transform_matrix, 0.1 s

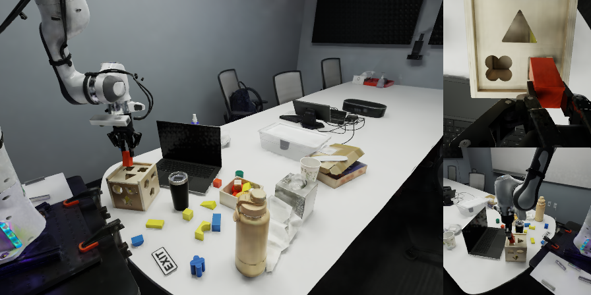R 374 245 196, -5 -6 -100, -64 76 -1, 29. Camera 118 -656 629, 58 69 -44, 76 -64 -2
matrix: -0.763 -0.645 -0.046 0.374 -0.642 0.764 -0.057 0.245 0.072 -0.014 -0.997 0.196; gripper: 0.029

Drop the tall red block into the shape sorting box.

matrix: -0.764 -0.643 -0.044 0.378 -0.642 0.766 -0.046 0.251 0.063 -0.006 -0.998 0.182; gripper: 0.000
